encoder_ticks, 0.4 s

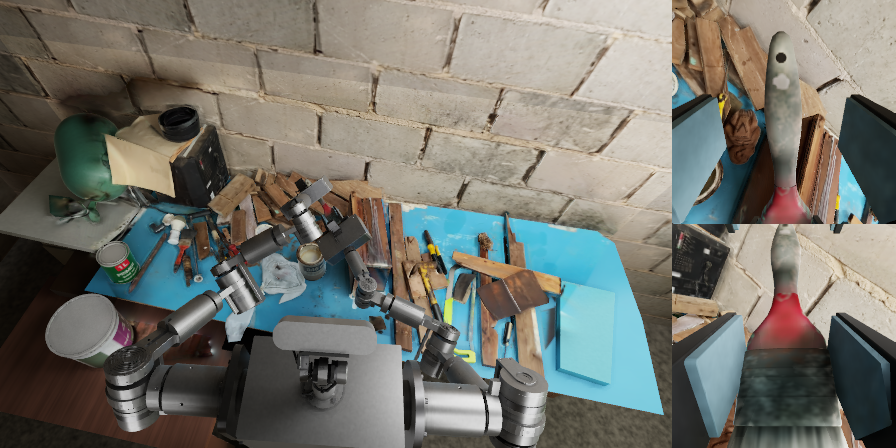R joints 139 -104 18 60 -39 -42 -128, 585 27 351, 90 43 -9, 41 -76 50, 41. L joints -149 -113 145 -67 3 89 -97, 630 91 410, 75 -3 -66, 40 -77 49, 60. Camera -150 -22 1362, 57 2 -82, 6 -100 2
3630,866,2252,2736,1606,1566,596,41,352,767,3695,1291,2080,3064,945,60

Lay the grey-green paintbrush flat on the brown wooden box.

3651,841,2283,2779,1747,1398,615,0,447,943,3746,982,2109,3116,1002,60
